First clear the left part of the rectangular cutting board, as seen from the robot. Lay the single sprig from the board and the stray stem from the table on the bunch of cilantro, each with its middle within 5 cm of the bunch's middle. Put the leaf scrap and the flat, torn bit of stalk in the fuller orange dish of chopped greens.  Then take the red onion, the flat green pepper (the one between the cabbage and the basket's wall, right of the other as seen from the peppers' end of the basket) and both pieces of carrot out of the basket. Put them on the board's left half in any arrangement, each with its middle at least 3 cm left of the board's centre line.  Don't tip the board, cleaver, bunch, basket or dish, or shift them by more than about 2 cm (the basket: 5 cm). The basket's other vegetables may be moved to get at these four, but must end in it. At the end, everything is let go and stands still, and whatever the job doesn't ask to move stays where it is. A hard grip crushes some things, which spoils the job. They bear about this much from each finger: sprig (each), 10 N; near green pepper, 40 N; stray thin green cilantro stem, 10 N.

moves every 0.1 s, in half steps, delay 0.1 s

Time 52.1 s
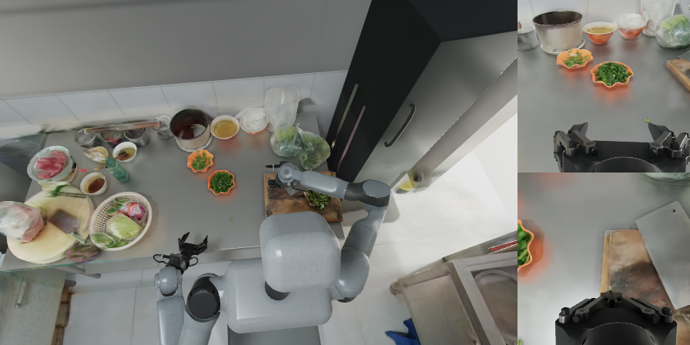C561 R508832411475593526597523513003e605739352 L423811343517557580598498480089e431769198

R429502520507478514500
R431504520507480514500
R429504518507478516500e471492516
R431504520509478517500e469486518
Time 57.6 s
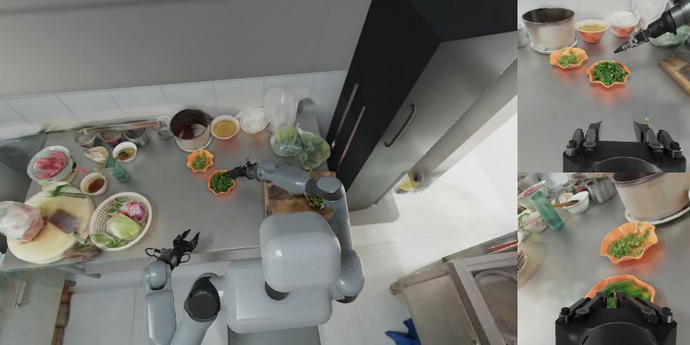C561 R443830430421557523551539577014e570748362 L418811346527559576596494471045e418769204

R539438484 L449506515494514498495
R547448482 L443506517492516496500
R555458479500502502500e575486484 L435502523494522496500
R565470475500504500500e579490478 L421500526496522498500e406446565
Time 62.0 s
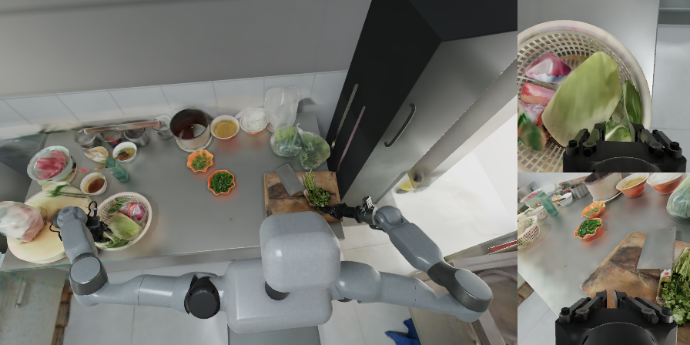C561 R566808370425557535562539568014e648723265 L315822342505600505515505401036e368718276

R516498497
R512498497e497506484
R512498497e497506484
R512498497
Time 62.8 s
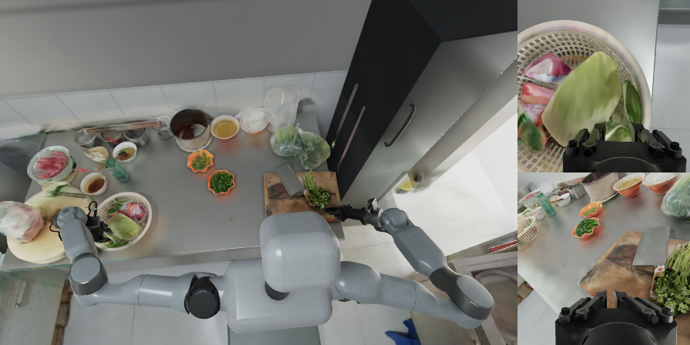C561 R571807368426557536563539568014e647723261 L315822342505600505515505401036e368718275

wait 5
L500504498
L498508494
L498510492
L499510490
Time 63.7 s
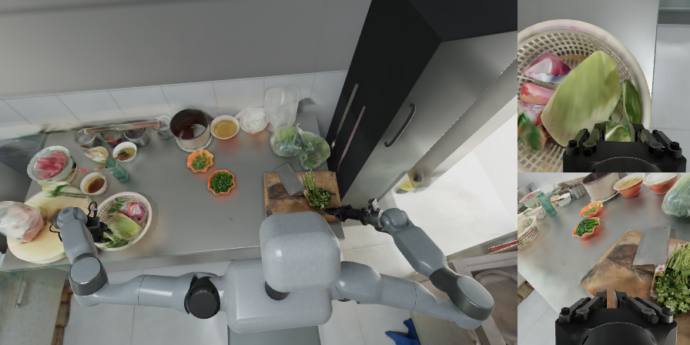C561 R571807368426557536562539568014e647723260 L314823341505600505515505401036e368718275

L501510490
L503512490
L502510492
L500508494
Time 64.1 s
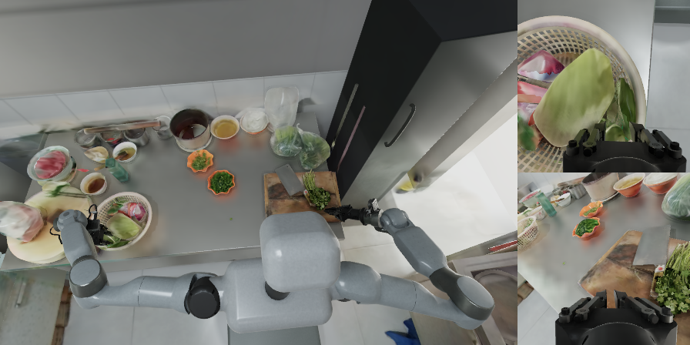C561 R571807368426557536562539568014e647723260 L314825339505600505515504401036e368719274

L500508496
L500510494
L500512492
L501512490
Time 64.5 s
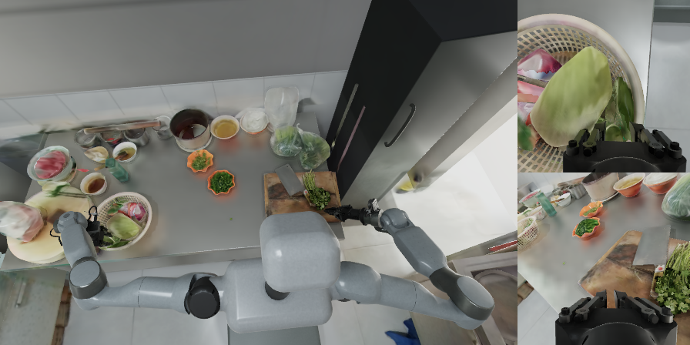C561 R571807368426557536562539568014e647723260 L314826338505600506515505401036e368720273

L502514492
L502514496502500500500
L502514496
L502514498
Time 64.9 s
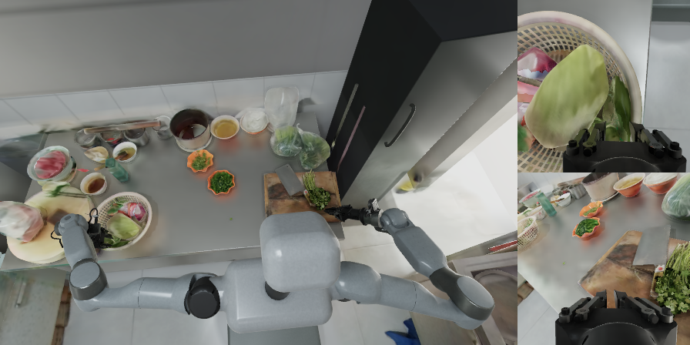C561 R571807368426557536562539568014e647723260 L314829337505600506515505401036e368720272

L502514500
L500512500
L498512500
L500512500
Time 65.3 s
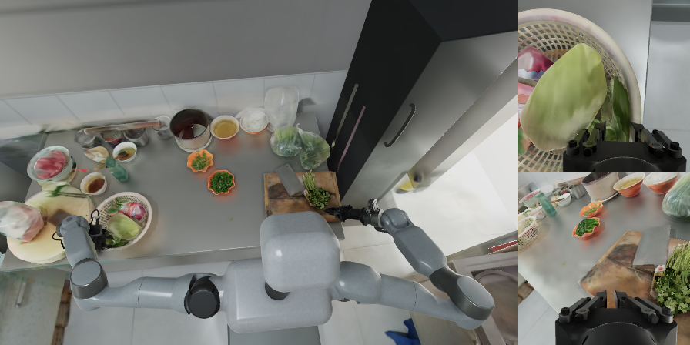C561 R571807368426557536562539568014e647723260 L314831336505600506515505401036e368720273

L500514500
L500514502
L500514500
L500512500
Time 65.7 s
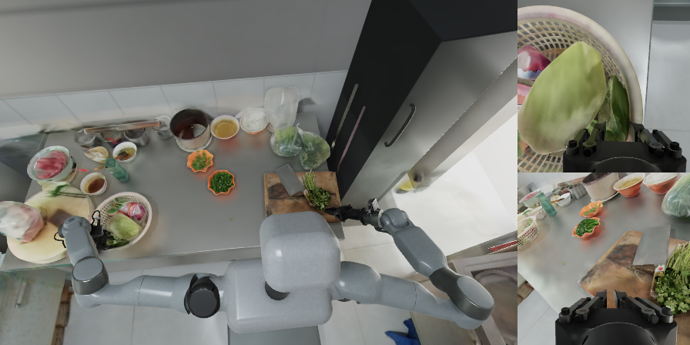C561 R571807368426557536562539568014e647723260 L314834337505600506515506401036e368720275

L500512502
L500512502
L500512500
L500512502
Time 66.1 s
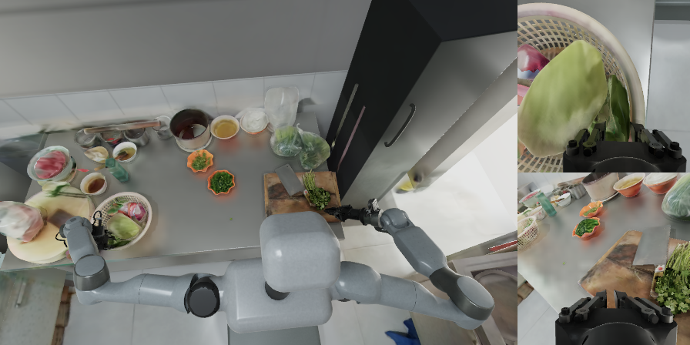C561 R571807368426557536562539568014e647723260 L314836337505600506515506401036e368720277

L500514504
L500514504
L500508502498498500492
L500502500498498500492
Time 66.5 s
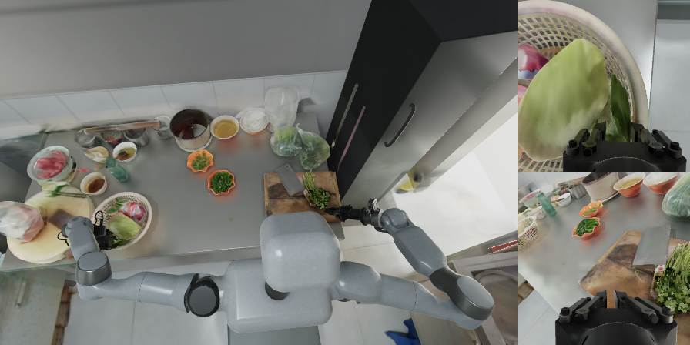C561 R571807368426557536562539568014e647723260 L314838338505600506515505401035e369720280

L498500500500500502484e498504494
L498500502502500502484e498504492
L504502504502500500484
L504502504500500498486
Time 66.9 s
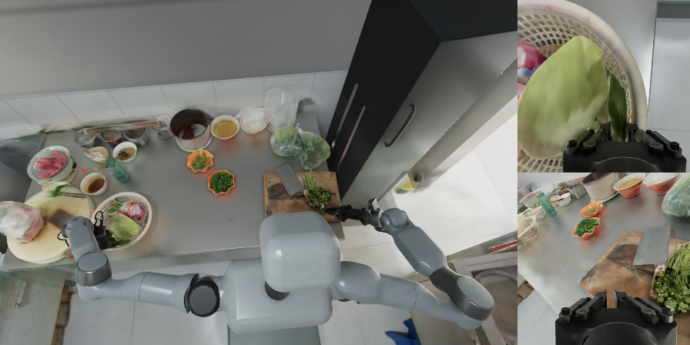C561 R571807368426557536562539568014e647723260 L313838337504600506516505401022e369721280

L504500502500500498492
L502500502500500500492
L502502502500500500492
hold
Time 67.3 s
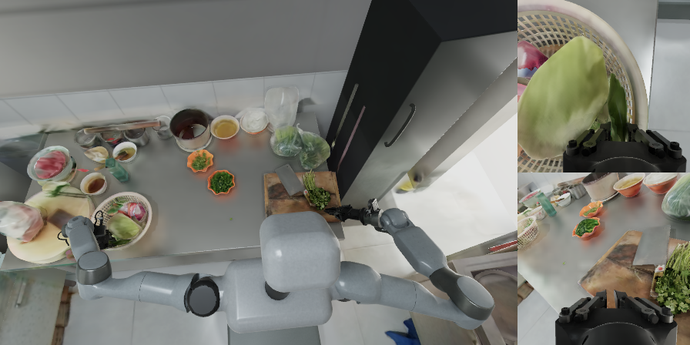C561 R571807368426557536562539568014e647723260 L314838338504600506516505401022e369720280

L500500500
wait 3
L500484492
L501468486
L497448484
L499436486502500500487
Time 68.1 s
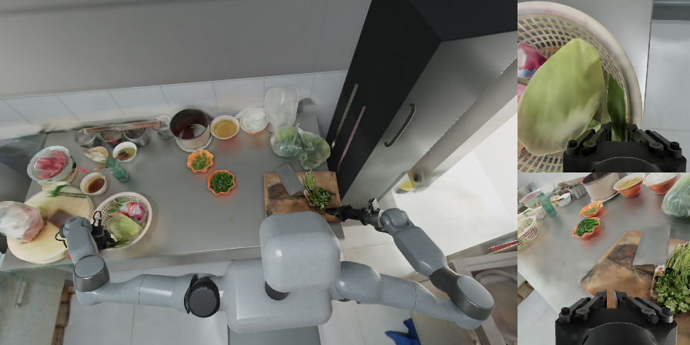C561 R571807368426557536562539568014e647723260 L314834335504600505515504401019e368721274

L499418486502500500488
L501408482504498500489
L499394484504498500493
L503386490504498498493
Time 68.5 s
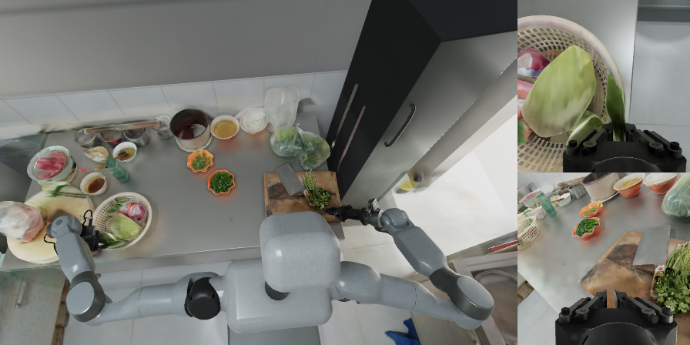C561 R571807368426557536562539568014e647723260 L313818330504600504515503401016e368728260

L526412509508498496493
L551448521510494495490
L540482504504496496490
L542490508506496494490
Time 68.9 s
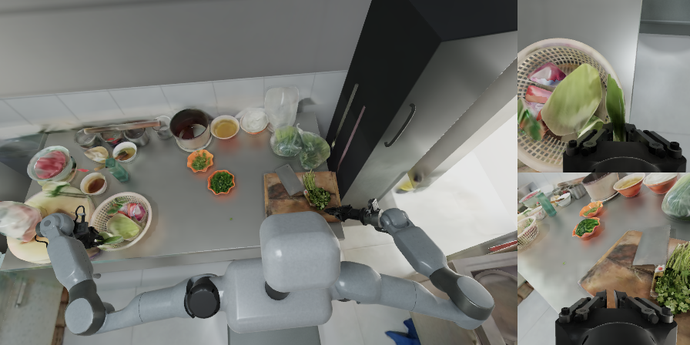C561 R571807368426557536562539568014e647723260 L319803331507599508518507402016e370731253

L555496513511490487490
L567500518511488485490
L567500520513488485490
L569502522513488485490e508496470
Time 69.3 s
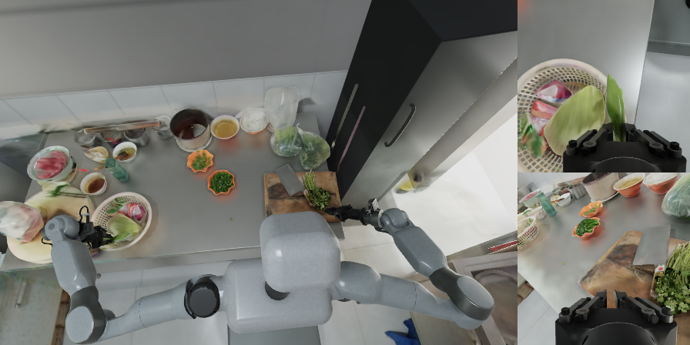C561 R571807368426557536562539568014e647723260 L331803334515598516526512404016e371732248

L567504518511488483490e508492470
L565504515509488482490
L565506517509488482490
L567508516509488482490
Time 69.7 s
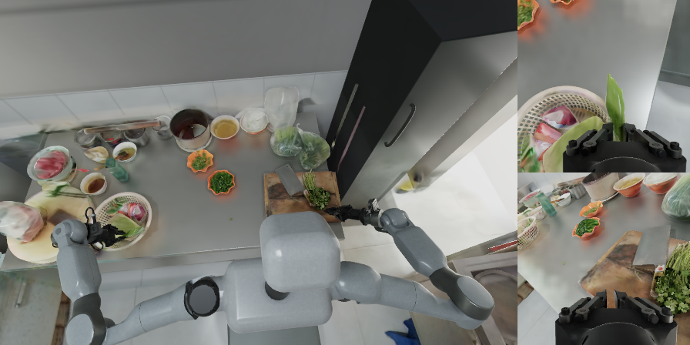C561 R571807368426557536562539568014e647723260 L345803338525593526536516408016e372732242

L567506518507488482490
L567506518507488482490e507490480
L567504520507488480490e505488482
L565508511503488480490
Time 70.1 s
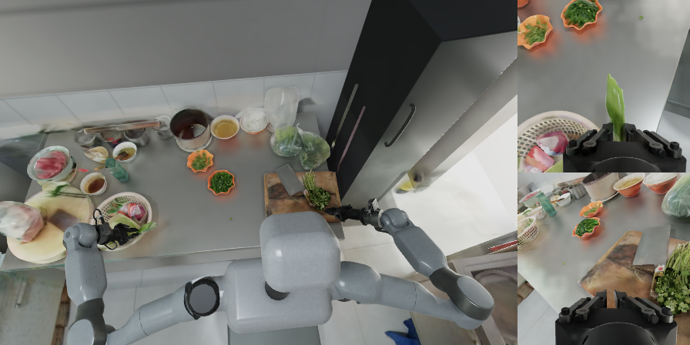C561 R571807368426557536562539568014e647723260 L357804343533588534545517412016e374733239

L565508513503488482490
L567508516503488480490
L569506516503488480490
L567506518501488480490
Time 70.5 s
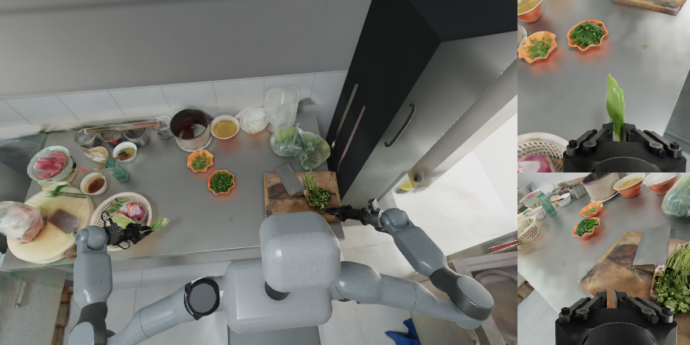C561 R571807368426557536562539568014e647723260 L373806346543581540556511418016e375733236

L569506518501490480490
L565506517499490480490
L567506516499488480490
L567506518497490482490
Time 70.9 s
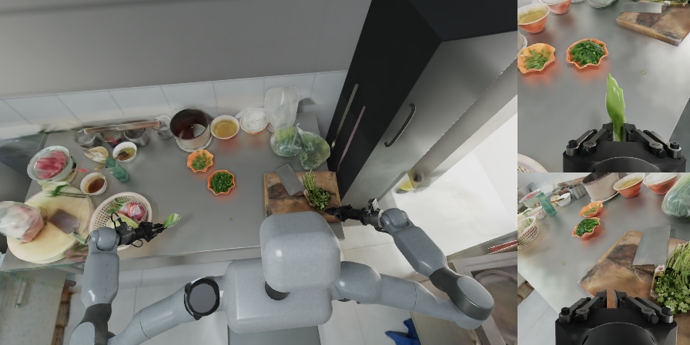C561 R571807368426557536562539568014e647723260 L387807350551574545564503423016e375733235

L569506518497490480490
L567506520497490480490
L567508516493492482490
L567506518493492482490
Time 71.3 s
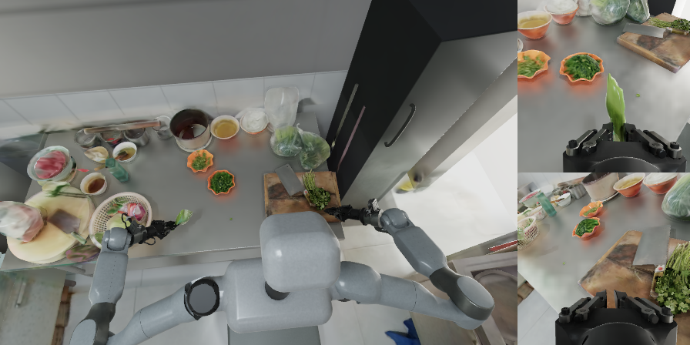C561 R571807368426557536562539568014e647723260 L400808354557567547569492428016e375733236

L567504520493492482490
L567508516491492481490
L569506518491494483490
L567506518489494483490
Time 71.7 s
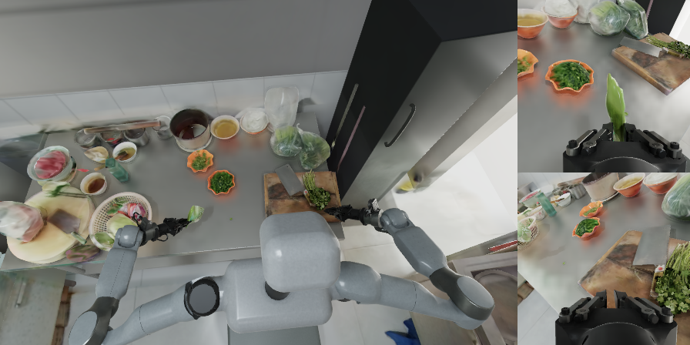C561 R571807368426557536562539568014e647723260 L414809358563562547572478434016e373732241

L567506518489494483490
L567508518487494483490
L567508516487494485490
L567506516487496485490
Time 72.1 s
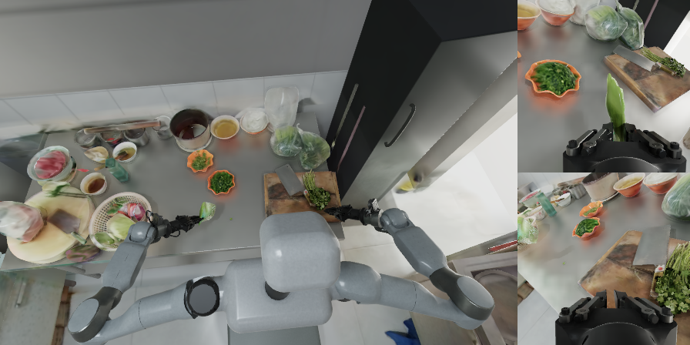C561 R571807368426557536562539568014e647723260 L426810362567558546571466439016e371731247

L567506516485496485490
L565510515483496487490
L567510514483496487490
L567510514483496487490
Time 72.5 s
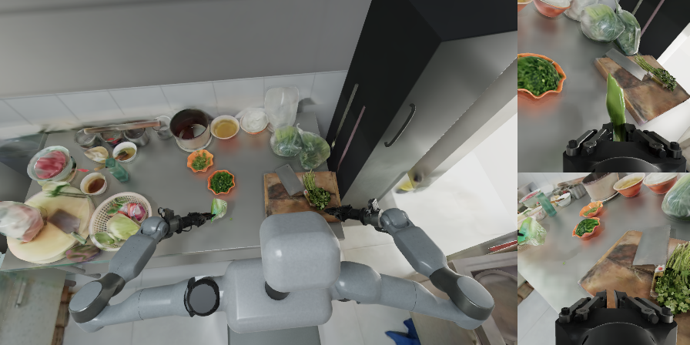C561 R571807368426557536562539568014e647723260 L442811366572555543569451447016e369727260

L567510516483498489490
L565510515481498489490
L565510515481496489490
L563512517480496491490
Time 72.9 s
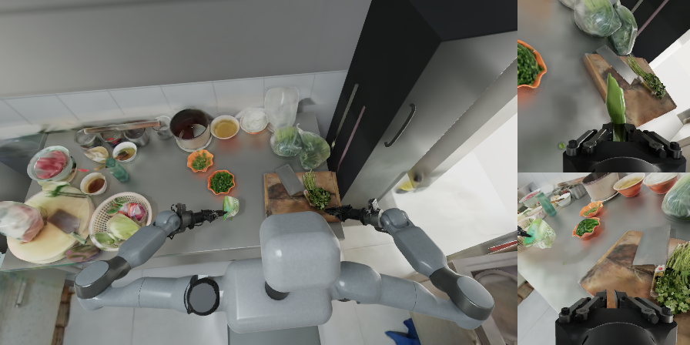C561 R571807368426557536562539568014e647723260 L456812370576553538565438456016e368724275

L563510517480498491490
L563508521480498491490
L561510521478498493490
L563510521478498495490
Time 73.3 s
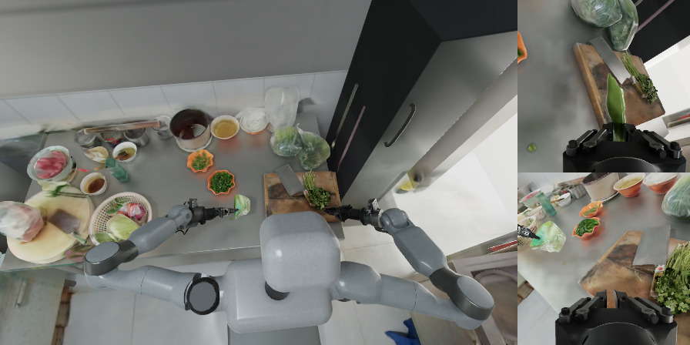C561 R571807368426557536562539568014e647723260 L470813373579553531561428468016e371723290

L563508521480498495490
L563510519478498493490
L563512521478498495490
L561518523478498497490e542498580
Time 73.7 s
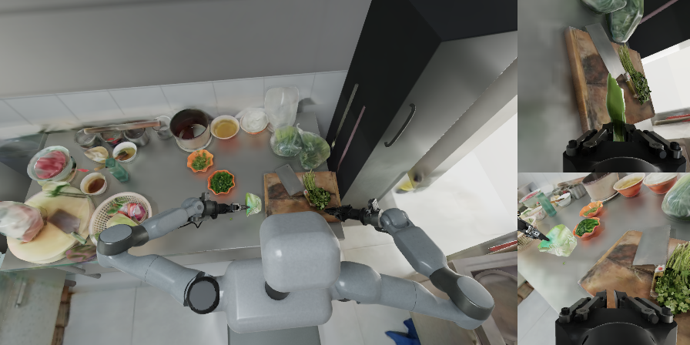C561 R571807368426557536562539568014e647723260 L483815376581554524558421481016e376723306

L563518523478500495490e546500581
L557528521480500497490
L555532525480498497490
L551540521478498499490
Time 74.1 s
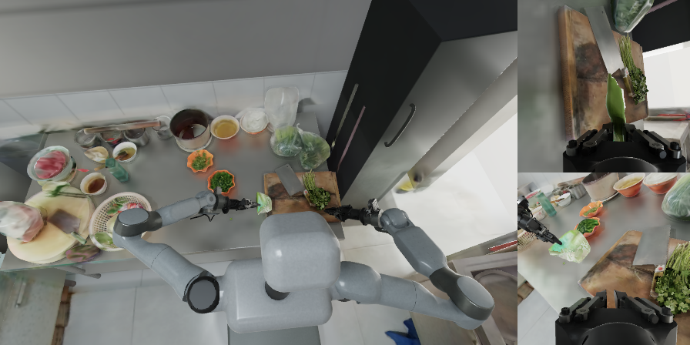C561 R571807368426557536562539568014e647723260 L497819380583554516555417494016e385724321

L547548521478500499490
L523532515488500499490
L511532515492498500490e534506534
L511536513488498499490e536506534
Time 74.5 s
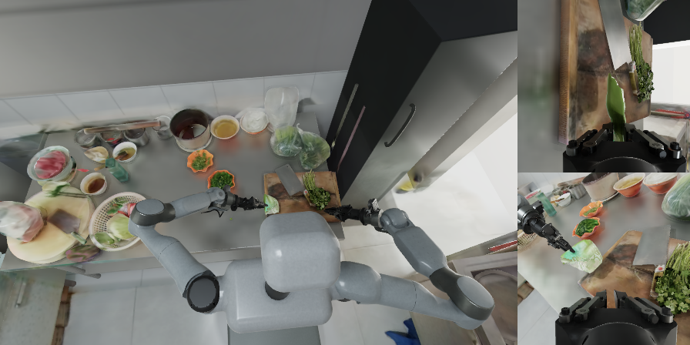C561 R571807368426557536562539568014e647723260 L505826382583555509554416504016e393728331

L512544509488500499490
L503526510494498500490
L500524506
L502520506e519502515
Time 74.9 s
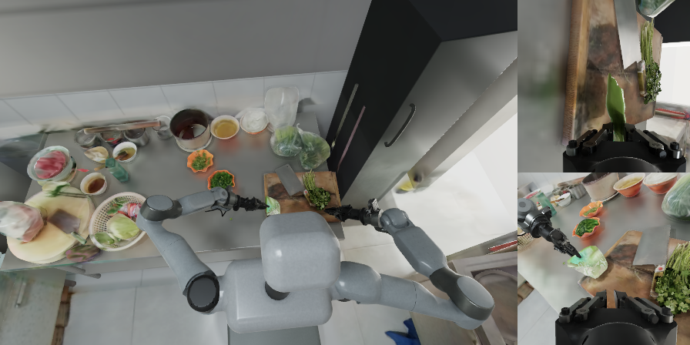C561 R571807368426557536562539568014e647723260 L507833383583555505554417510016e399730336

L502522506e521500517
L500520506
L499514510
L502514506
